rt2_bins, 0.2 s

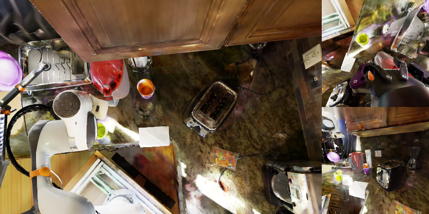R 271 358 264, 8 21 -97, 31 92 23, 72. Camera 306 18 1211, 14 12 -98, 64 -77 0

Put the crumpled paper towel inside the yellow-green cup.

0 118 142 113 131 134 123 46
